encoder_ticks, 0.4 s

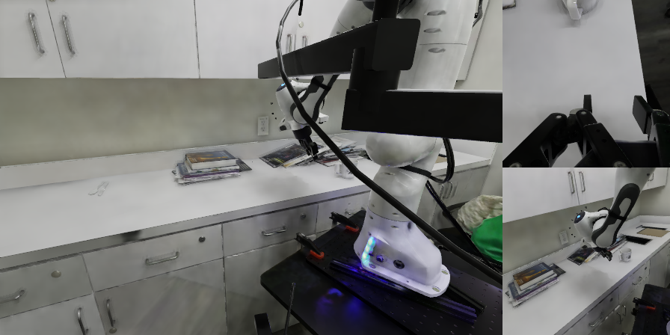R joints -3 -2 -15 -143 -45 134 -48, 412 -225 155, -11 -50 -86, -91 40 -12, 47. Camera -173 636 466, 71 -61 -34, -65 -76 0
2016,2026,1882,421,1532,3572,1498,47

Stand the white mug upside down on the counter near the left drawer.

1948,2191,1819,569,1481,3552,1417,46
